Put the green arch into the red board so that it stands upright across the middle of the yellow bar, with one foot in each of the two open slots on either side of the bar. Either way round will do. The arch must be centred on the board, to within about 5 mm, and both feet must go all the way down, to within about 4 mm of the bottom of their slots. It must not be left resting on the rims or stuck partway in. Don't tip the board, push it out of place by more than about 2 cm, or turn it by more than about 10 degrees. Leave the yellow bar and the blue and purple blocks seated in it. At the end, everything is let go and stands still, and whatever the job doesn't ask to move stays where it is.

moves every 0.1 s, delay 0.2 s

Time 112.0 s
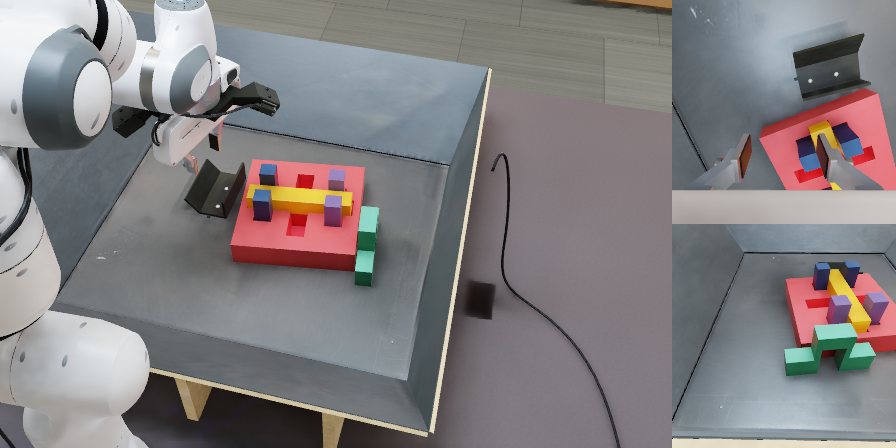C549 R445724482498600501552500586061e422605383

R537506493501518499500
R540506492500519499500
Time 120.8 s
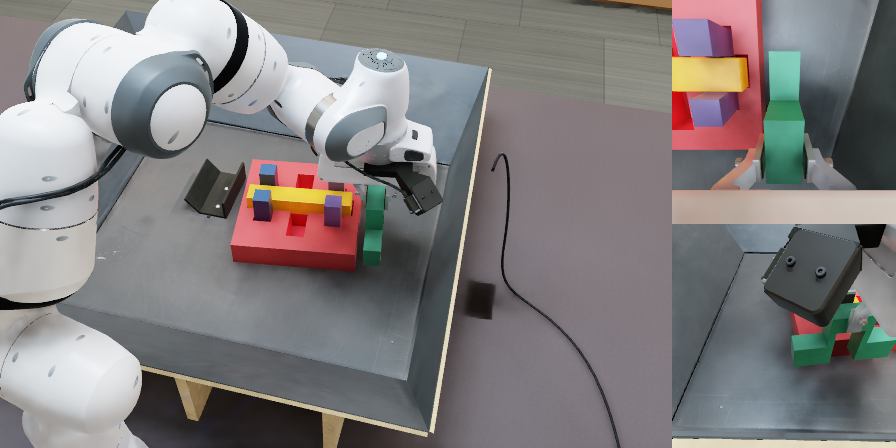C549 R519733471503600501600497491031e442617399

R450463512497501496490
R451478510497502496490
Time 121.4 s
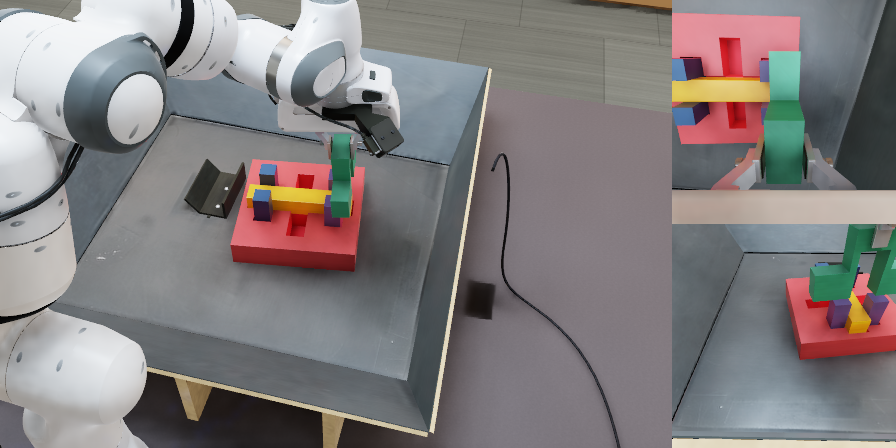C549 R502718482508600501599492492031e433611394

R458498508499502496490
R463499505499502496490
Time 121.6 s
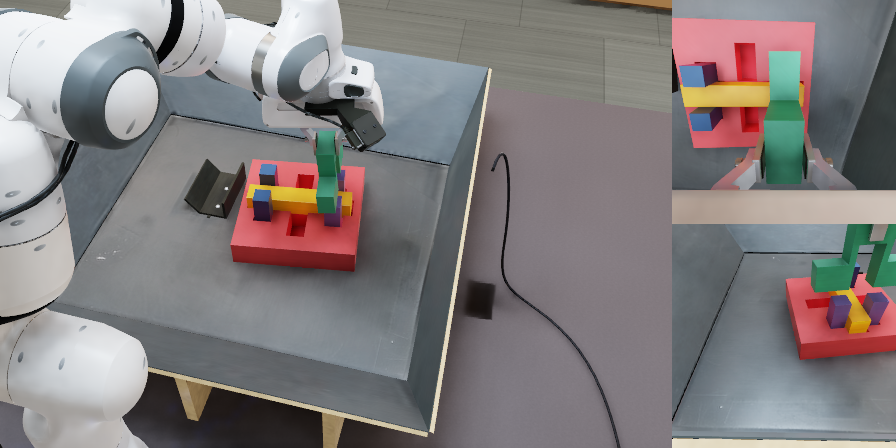C549 R494719486510600499599490492031e431611395

R473504501499502497490
R482507498500502497490
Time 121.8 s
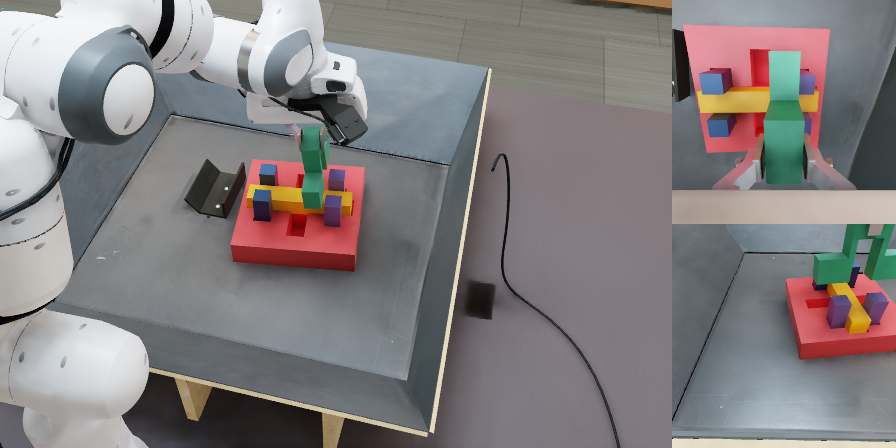C549 R490720488510599499599490492031e430611395

R489509496500502497490
R493508495500502497490
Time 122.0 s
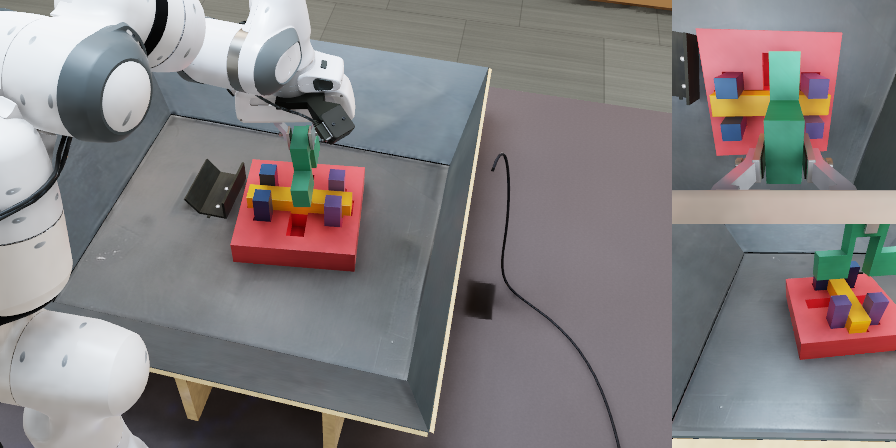C549 R485721489510599499599489492031e429611396

R495509495499502497490
R496508496499502497490
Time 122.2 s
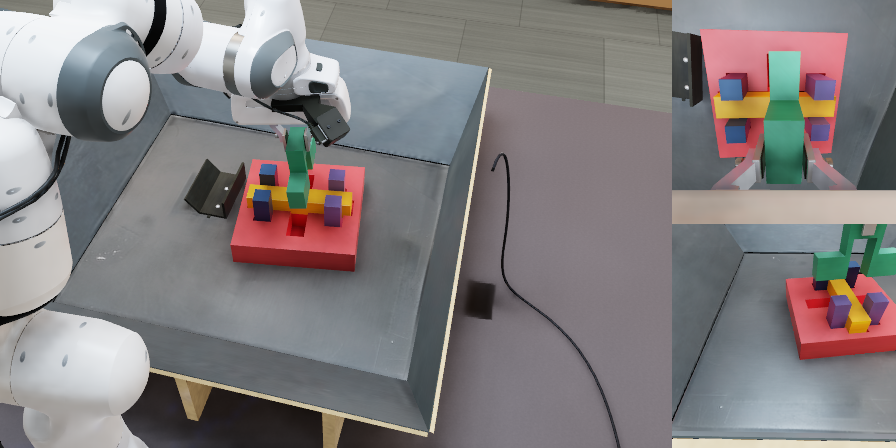C549 R484722490510599499599489492031e429611396

R496509497499501497490
R496508497499501497490
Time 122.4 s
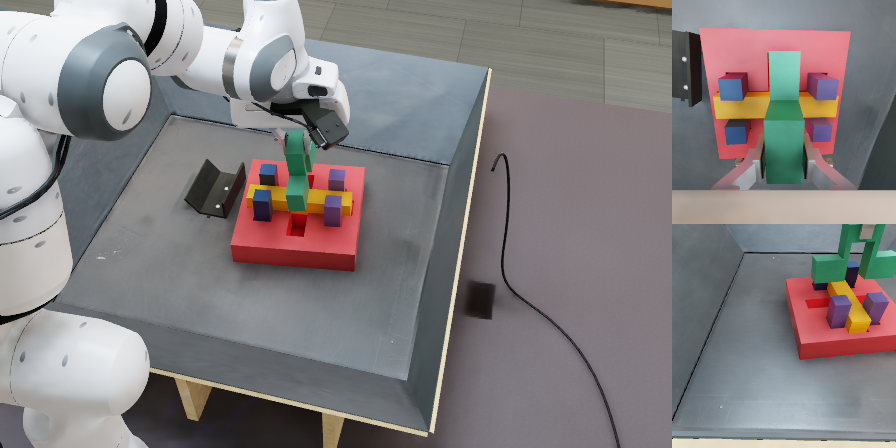C549 R484724489510599499599489492031e429611396

R496508497500501497490
R497507497500502497490
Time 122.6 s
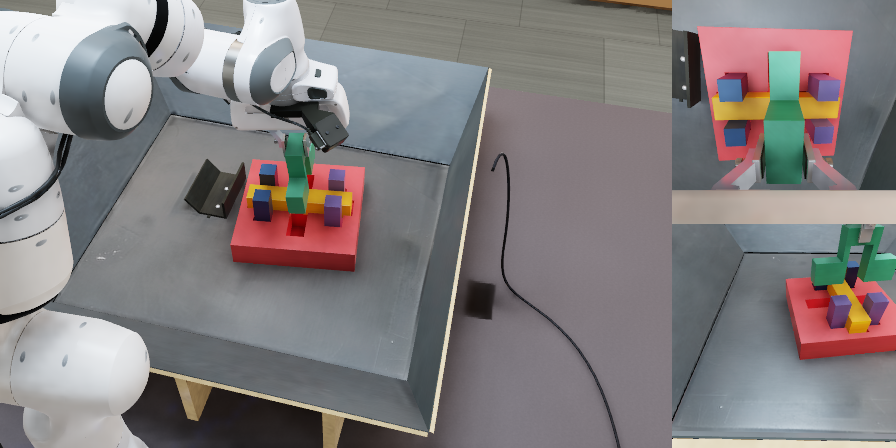C549 R484725489511599499599489492031e429612397

R497505496500502497490
R497502496499502497490
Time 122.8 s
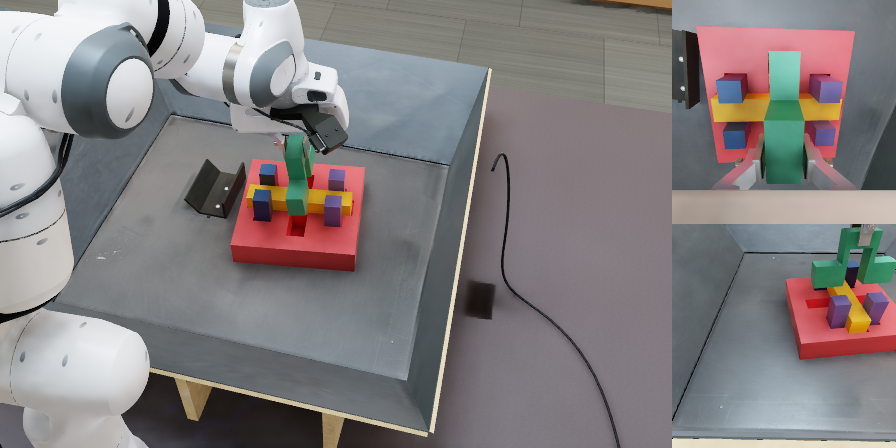C549 R484726489511599499599489492031e429612398

R497500496499502498490
R497498496499502498490
